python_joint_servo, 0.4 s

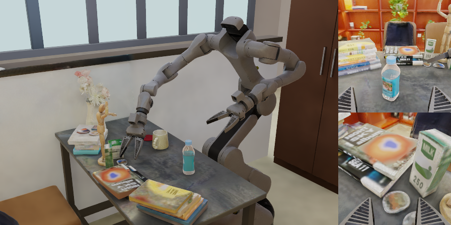R joints 0 -21 -62 -67 53 -35 -1, 732 56 55, 60 48 -64, 62 -79 -1, 71. L joints 127 -4 -9 -163 -6 17 -6, 340 268 199, 93 1 -37, 2 -100 0, 119. Camera 1450 1490 868, -52 -78 -34, -83 56 0
right.servo_j([0.007, -0.364, -1.079, -1.174, 0.930, -0.619, -0.012])
right.gripper.move(0.071)
left.servo_j([2.216, -0.075, -0.163, -2.838, -0.105, 0.301, -0.110])
left.gripper.move(0.119)

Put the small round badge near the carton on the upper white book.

right.servo_j([0.021, -0.324, -1.105, -1.099, 0.900, -0.582, 0.021])
right.gripper.move(0.072)
